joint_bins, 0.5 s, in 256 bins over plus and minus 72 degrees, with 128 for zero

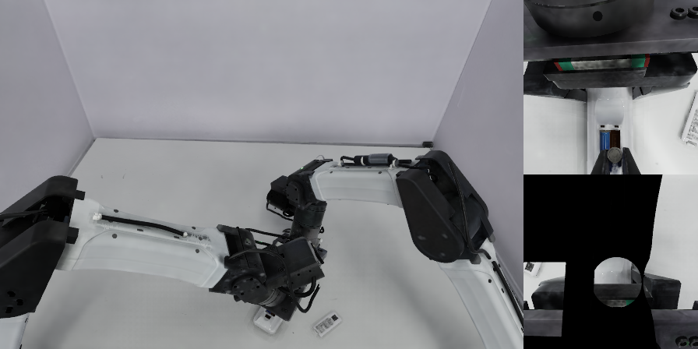R joints 44 135 103 -68 -25 73, 241 -65 15, -42 19 -89, 50 86 -5, 50. L joints -74 118 86 -34 -20 -39, 190 -39 64, 43 -24 -87, -52 -86 -1, 9. Camera -165 1 671, 76 0 -66, 1 -100 2

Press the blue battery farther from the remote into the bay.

128 128 128 128 128 128 107 128 128 128 128 128 128 3
